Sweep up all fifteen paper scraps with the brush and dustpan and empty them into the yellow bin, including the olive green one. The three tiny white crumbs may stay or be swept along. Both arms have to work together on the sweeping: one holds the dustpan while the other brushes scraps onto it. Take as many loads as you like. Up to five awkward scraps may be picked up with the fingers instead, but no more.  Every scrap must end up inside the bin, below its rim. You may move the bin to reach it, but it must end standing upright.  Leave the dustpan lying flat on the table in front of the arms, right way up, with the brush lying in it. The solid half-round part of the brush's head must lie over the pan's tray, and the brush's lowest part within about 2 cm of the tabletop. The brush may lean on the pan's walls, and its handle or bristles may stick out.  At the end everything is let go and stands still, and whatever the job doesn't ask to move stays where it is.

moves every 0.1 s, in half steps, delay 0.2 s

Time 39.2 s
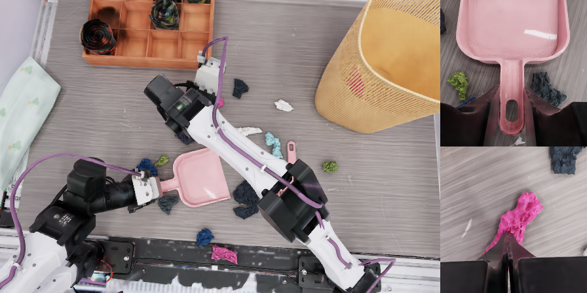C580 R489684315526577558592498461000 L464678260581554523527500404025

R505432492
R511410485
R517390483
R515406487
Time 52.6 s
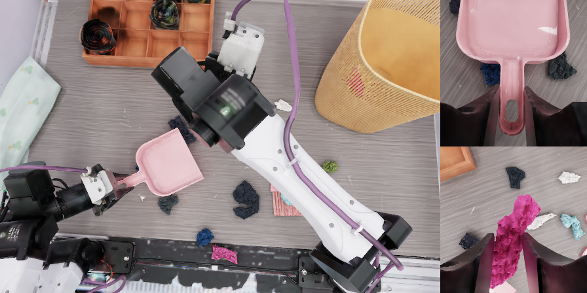C580 R503634306519572567594506467032 L445667263575550542549500413025

R559444480503494486500 L468478498508496493490
R565448479503494486500 L464476501508494493490
R571442477505492486500 L450474506508488493490
R561450480503494486500 L462476505508492493490
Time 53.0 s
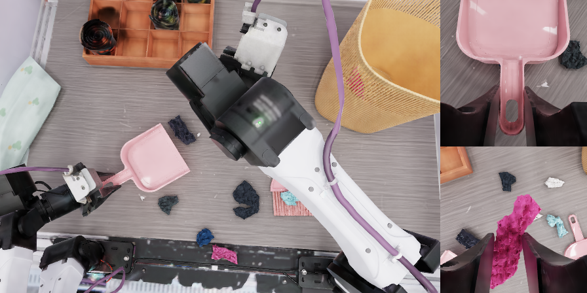C580 R509624303518570569595505469031 L436666264571551549557500418025

R563448479505492488500 L460476503508492493490
R565454481503492486500 L454474503510490493490
R573454479503492486500 L436472509510482493490
R559460484503492488500 L453474509510488493490
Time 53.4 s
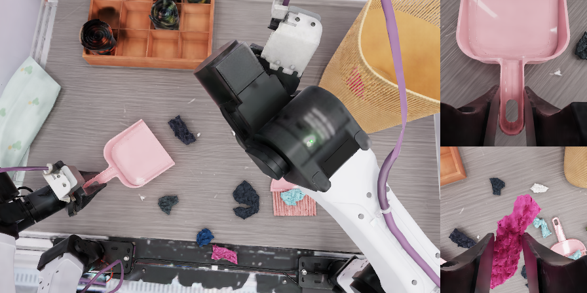C580 R518616299518568571596505472031 L427666264566551555564500423025

R561464482503492488500 L453474509510486493490
R563472479501490488500 L447472510510484493490
R573474479499488488500 L429470513510476493490
R557478486499490490500 L443472512510480493490
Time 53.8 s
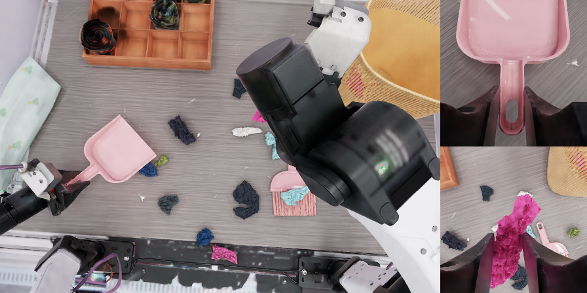C580 R528608296518565574596504473031 L417665265561551561571499430025

R555472488504488494500 L474476508510490493490
R555476488501488492500 L500480504508498493490
R565480487501486492500 L508476503510500493490
R552480494502488494500 L506478506508498493490
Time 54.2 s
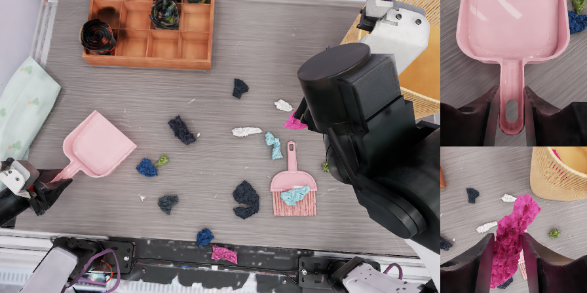C580 R540603292518564575597502475031 L409665266556550566576500436025

R552480500504486494500 L506478506508498493490
R553480508504486494500 L506478506507496491490
R563484513502484494500 L504480506506498494490
R549488515502486494500 L502484504506498496490
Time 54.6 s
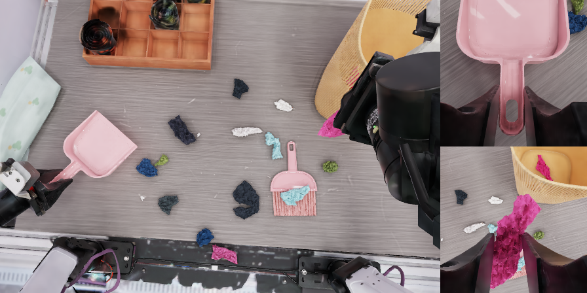C580 R551598289518562577597502476031 L410664266556549566576500435025

R546488527502484496500 L502490502
R545494541502484496500 L502496500
R558496554502484496500
R544496551504486496500
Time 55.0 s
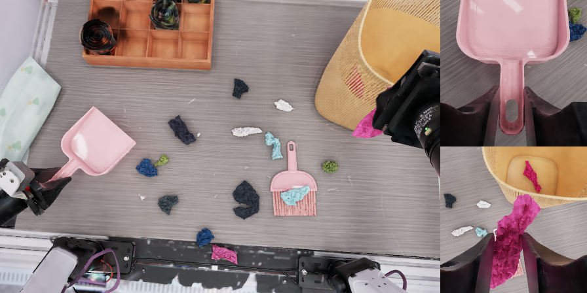C580 R562595290518562577597501477031 L410662267557546568577500436025

R533500564504482496500
R530504578504482496500
R545508591502484498500
R538502581504488498500
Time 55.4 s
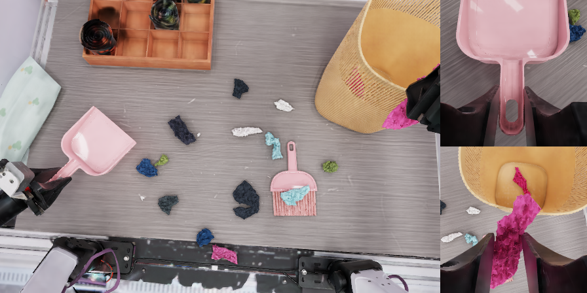C580 R572595294517562577598500478031 L410662267557546568577500436025

R534494582508486497500
R534488578512486497500
R538488581512486497500
R540494577510490497500
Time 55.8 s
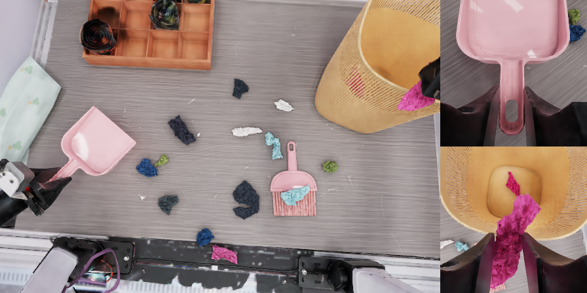C580 R580598302516564575598500479031 L410662267557546568577500436025

R529500570510488497500
R518502561510488497500
R516498553510490497500
R514500549510492497500
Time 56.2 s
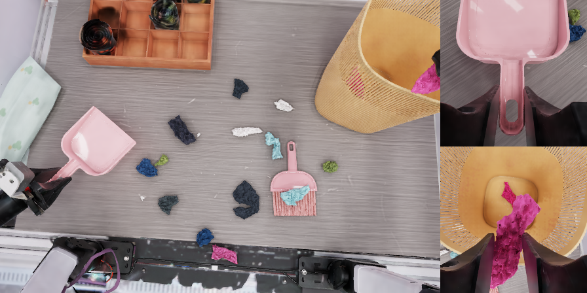C580 R586600309516563576598500479031 L410662267557546568577500436025

R513506547506492496500
R511506547506492496500
R511508545506492496500
R513508545506492498500
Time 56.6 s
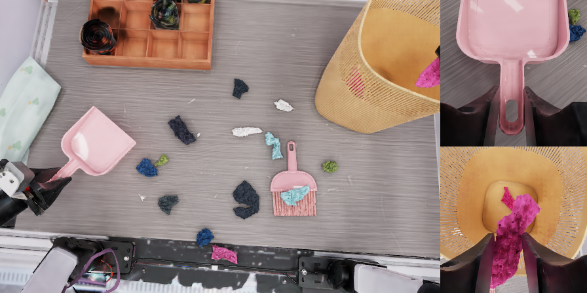C580 R588600311516563576598500480031 L410662267557546568577500436025

R511504543508492497500
R509504537506494498536
R505504536506494498536
R500504532504492498528
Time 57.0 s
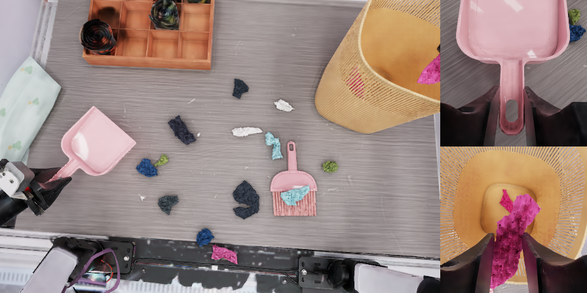C580 R590601313515562577598501480037 L410662267557546568577500436025

R500504532504492498500
R502504532504494498500
R502504530504494498500
R502502526506494498500
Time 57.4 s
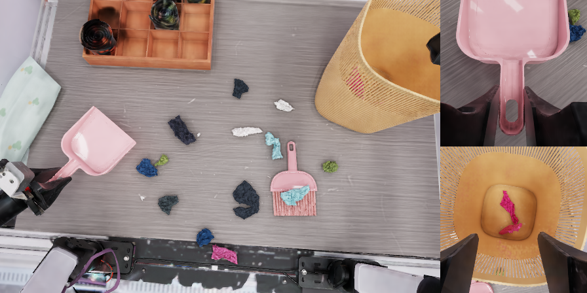C580 R590601314515562577598501481066 L410662267557546568577500436025

R501494518506496498500
R501490508506498498500
R500494502
hold
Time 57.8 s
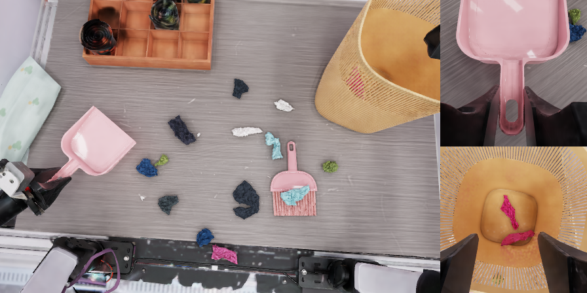C580 R590602317514560578599500483066 L410662267557546568577500436025

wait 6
R486500471
R470498444
R458498421
R449490409
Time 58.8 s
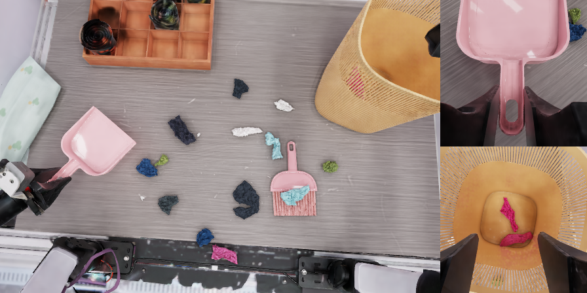C580 R590603315514561578599500483066 L410662267557546568577500436025

R449492409
R454506413496506502500
R452528419488506503500
R450544423482506503500
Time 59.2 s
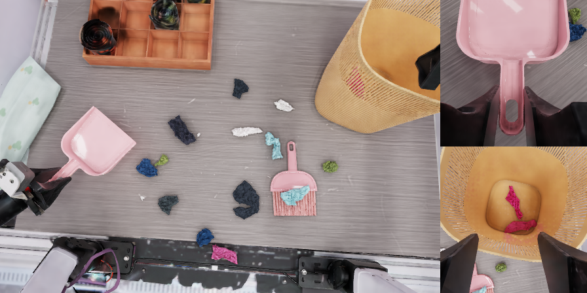C580 R581599302512558581599499486066 L410662267557546568577500436025

R448556424476506504500
R449568428472506504500
R451574433470508502500
R452582439466508502500
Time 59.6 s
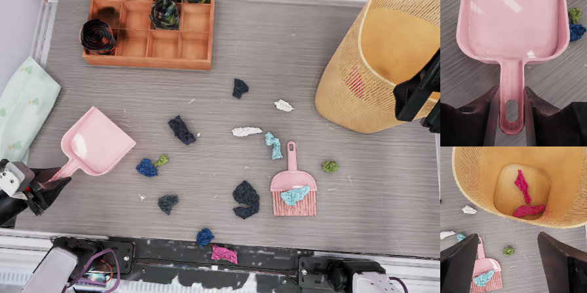C580 R572602292509562578599500488066 L410662267557546568577500436025

R454588445464508503507
R454590449462508503507
R456594451462508501505
R454596451462508499500
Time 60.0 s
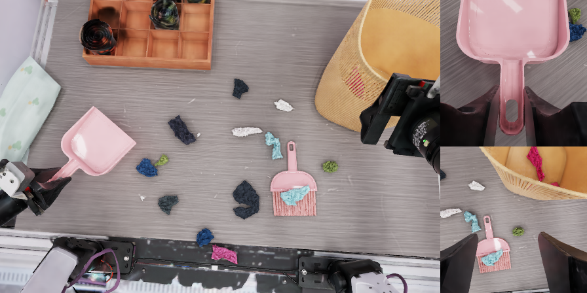C580 R563611285507572570599501490072 L410662267557546568577500436025

R455598453460508499500
R455598453460508499500
R457596453460508499506
R454596451460506497506
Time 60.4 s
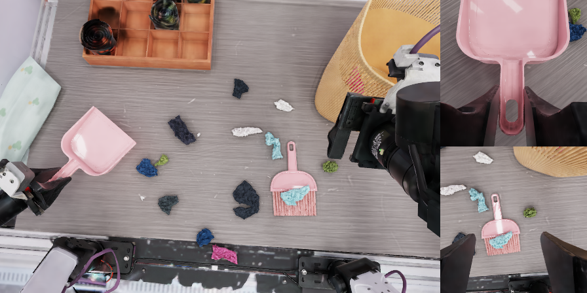C580 R553622280504581558600501492072 L410662267557546568577500436025

R454594451460506497505
R452594449460506497500
R452594447460506499500
R452592445460504499500
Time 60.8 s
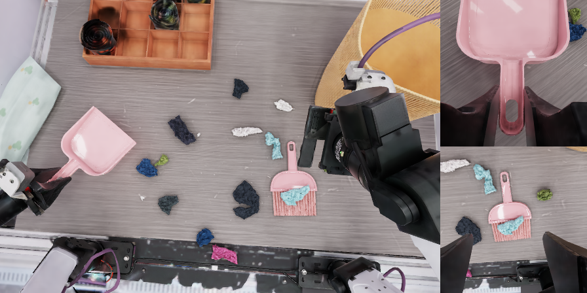C580 R545633276503589546600500492077 L410662267557546568577500436025

R450592443460504499506
R450590445460502499506
R448590446460502499500
R448588448460502501500
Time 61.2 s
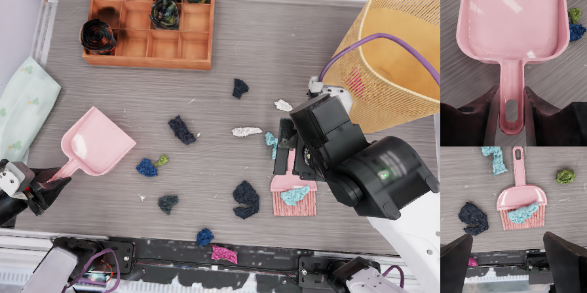C580 R537645270502595531600500493083 L410662267557546568577500436025

R446588448462502501500
R446586446462502501500
R448586444464502499505
R454580445466504498505
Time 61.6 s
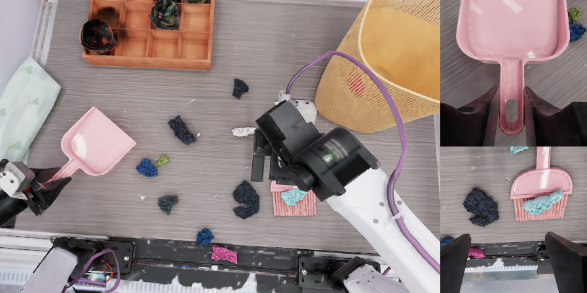C580 R528656266500599516600501495083 L410662267557546568577500436025

R462572449470504498500
R473558454476504498500
R481548457482504495500
R489542459486504495500
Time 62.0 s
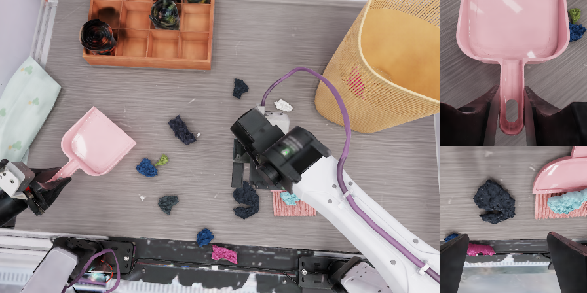C580 R520665261498600505600502496087 L410662267557546568577500436025

R495540460487504493500
R499538462487504491500
R501536464487504491500
R503534464487504491500
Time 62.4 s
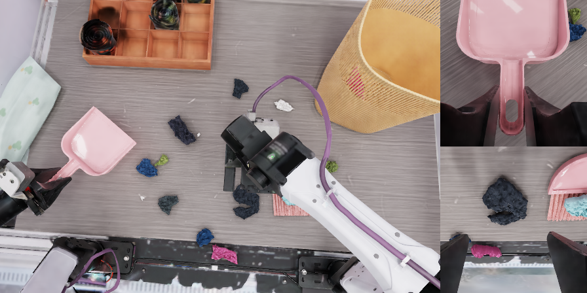C580 R516669259496600504600504496087 L410662267557546568577500436025

R505534464487504491500
R507534463487504489500
R510530465487504489500
R514526467487502489500
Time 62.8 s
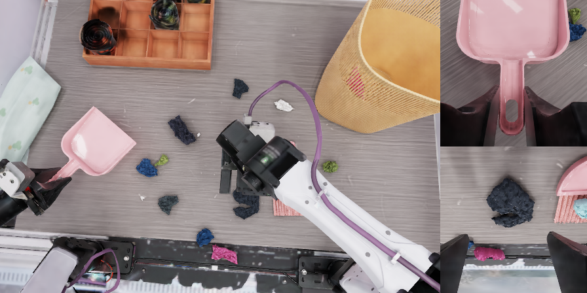C580 R514671258496600504600504495087 L410662267557546568577500436025

R516522469487502489500
R518520471489502489500
R518520471489502489500
R520520468487502489500
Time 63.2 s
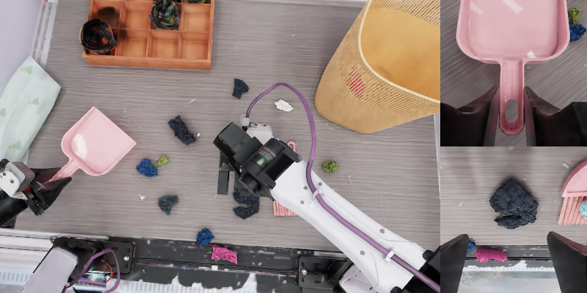C580 R513672258496600504600504495087 L410662267557546568577500436025

R518516473489502489500
R515510481491502493500
R509502487496502494500
R508498493
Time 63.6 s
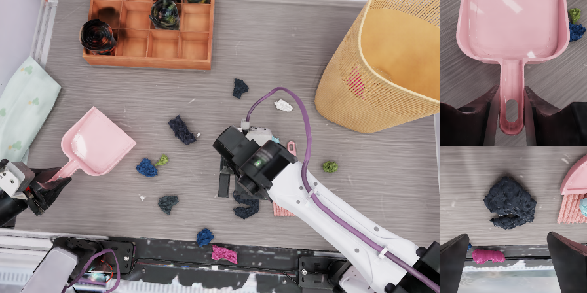C580 R515675255499600500600501494087 L410662267557546568577500436025

R504498496
hold
hold
hold
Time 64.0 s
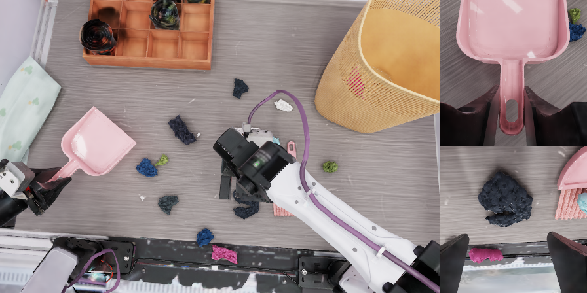C580 R516675254501600498600499494087 L410662267557546568577500436025

hold
R498504504
R498510506
R498514506
R497518508
R497522508
R495522510
R495522512
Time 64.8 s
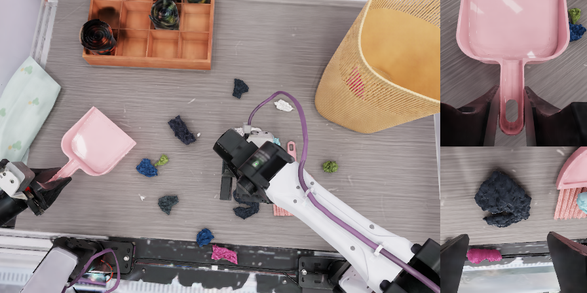C580 R516676254502600497600498494087 L410662267557546568577500436025

R493522513
R493522515
R495524512
R497524512
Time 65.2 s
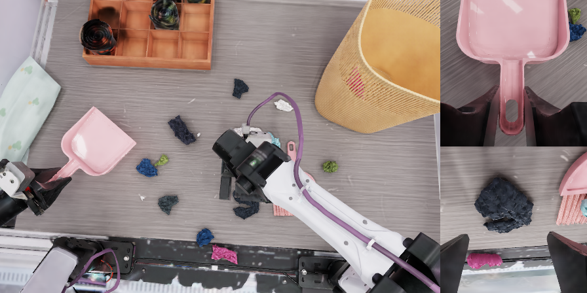C580 R516679254502600497600498494087 L410662267557546568577500436025

R497522510
R497522510
R497522512
R497522510
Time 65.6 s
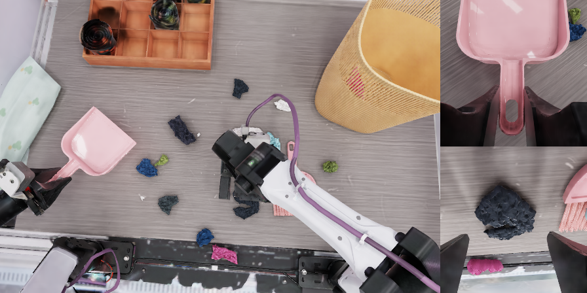C580 R516682254502600497600498494087 L410662267557546568577500436025

R497522512
R497522512
R497520512
R497522510
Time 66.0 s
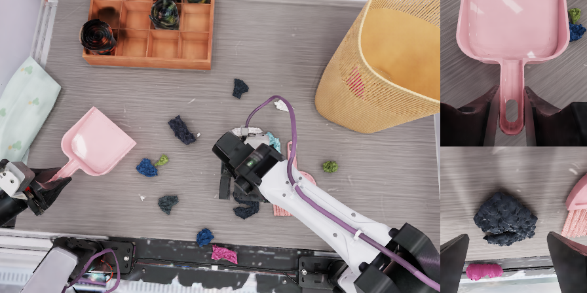C580 R515684254502600497600498494087 L410662267557546568577500436025

R499522510
R499522510
R497522510
R497524512
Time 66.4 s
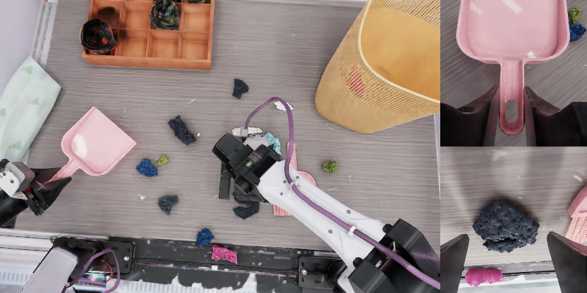C580 R516687254502600497600498494087 L410662267557546568577500436025

R497522512
R499522512
R500500500500500500500
hold
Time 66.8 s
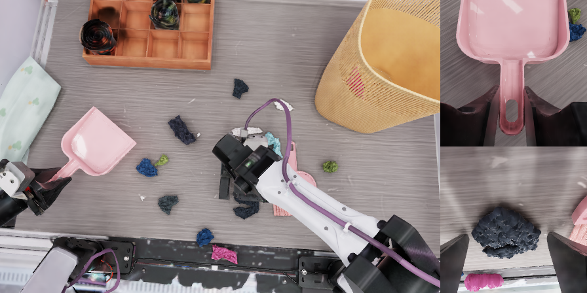C580 R515688254502600497600498494087 L410662267557546568577500436025

R500498500
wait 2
R498498502
R498498502500500500494
R498498502500500500494
R498498502500500500488
R498498504502500502488
R498498504502500502488
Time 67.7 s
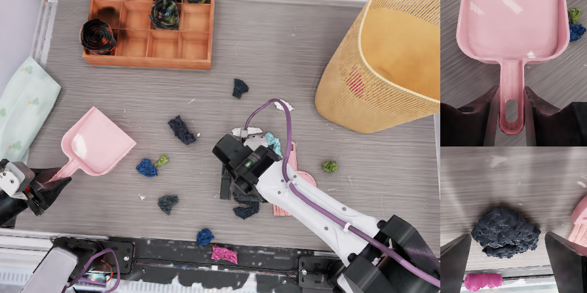C580 R516688254502600497600498494080 L410662267557546568577500436025

R498498504502500502488
R498498504502500502488
R498498504502500502488
R498498504502500502488
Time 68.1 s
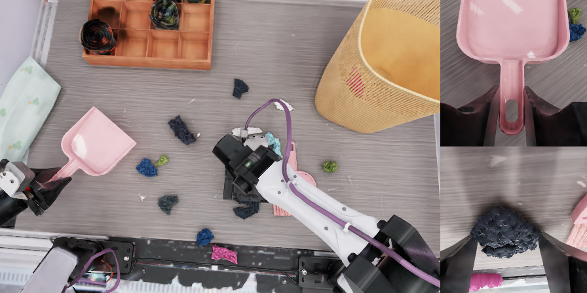C580 R516688254502600497600498494064 L410662267557546568577500436025

R498498504502500502494
R498498504502500502494
R498498504502500502494
R498498502500500500504
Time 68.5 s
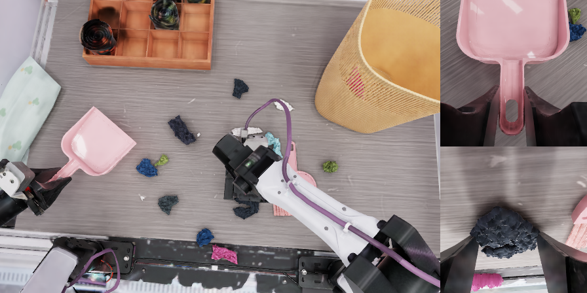C580 R516688254502600497600498494064 L410662267557546568577500436025

R500486502
R500474502
R498446502
R496418504
R494392506
R498382502
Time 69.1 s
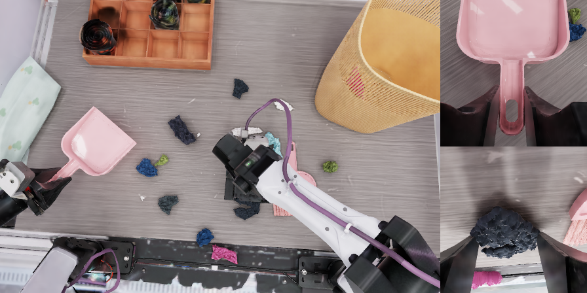C580 R516685254502600496600497494064 L410662267557546568577500436025

R506416494
R511450487
R513480485494500494500
R509490489496500496500
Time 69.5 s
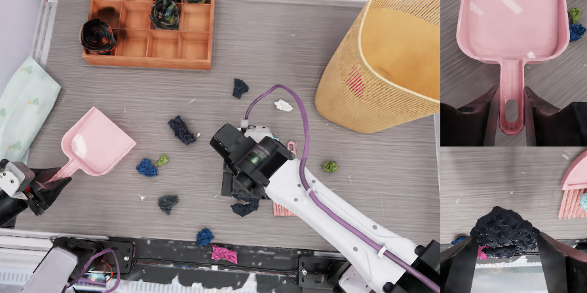C580 R514671256500600499600500494064 L410662267557546568577500436025

R504490496
R502490498
R500490498
R498490500
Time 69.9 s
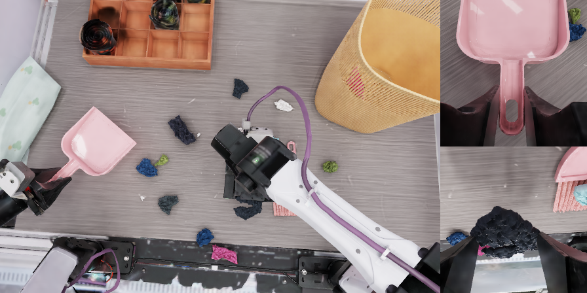C580 R515671254502600497600498494064 L410662267557546568577500436025

R496492502
R496494502
R498496502
R498498500
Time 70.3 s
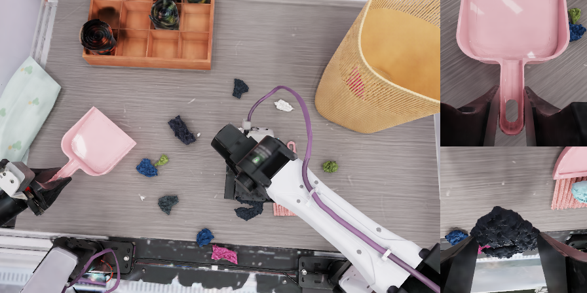C580 R516670254502600497600498494064 L410662267557546568577500436025

hold
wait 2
R499462514516502499500
R498422526530502498500
R499386538544504495500
